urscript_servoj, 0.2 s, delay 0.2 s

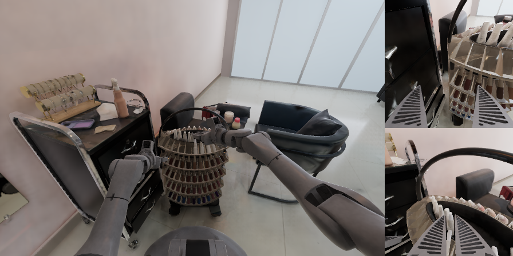R joints -40 -21 -33 -80 30 -33 12, 603 11 796, 71 55 -45, 59 -81 -6, 18. L joints 67 0 0 -103 1 55 1, 516 231 690, 77 2 -64, 1 -100 -1, 119. Base. Camera -115 23 1314, 83 1 -55, 1 -100 1
servoj([-0.6984, -0.3585, -0.5680, -1.3878, 0.5258, -0.5716, 0.2070]) # right
rq_move(217) # right
servoj([1.1695, -0.0079, 0.0053, -1.7980, 0.0124, 0.9684, 0.0152]) # left
rq_move(2) # left
set_base([0.000, 0.000, 0.0000])

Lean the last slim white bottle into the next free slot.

servoj([-0.6784, -0.3746, -0.6107, -1.1005, 0.4649, -0.1442, 0.4543]) # right
rq_move(215) # right
set_base([0.000, 0.000, -0.0004])
